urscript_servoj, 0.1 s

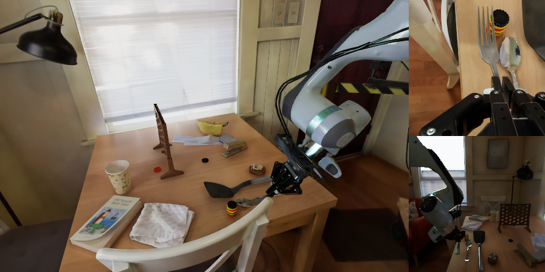R joints -37 14 30 -143 114 167 18, 494 -45 82, 53 26 -81, 62 -77 16, 9. Camera 422 516 584, 42 -78 -47, -89 -45 -6
servoj([-0.6394, 0.2444, 0.5321, -2.4874, 1.9953, 2.9188, 0.3167])
rq_move(229)

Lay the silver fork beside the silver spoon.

servoj([-0.6356, 0.2686, 0.5234, -2.4748, 2.0129, 2.9195, 0.2890])
rq_move(255)
